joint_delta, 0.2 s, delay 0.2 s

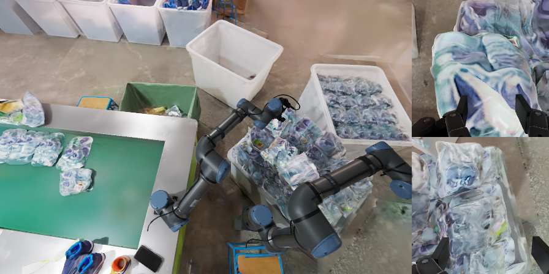R joints -148 -96 -69 -90 91 -4, 202 -873 490, 15 -21 -97, -82 -58 0, 88. L joints -128 -142 -32 -65 88 2, 656 -392 313, 37 -33 -87, -67 -74 0, 55. Camera -172 -1 1428, 47 7 -88, 14 -99 0

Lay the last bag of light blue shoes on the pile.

L541487530467498547500
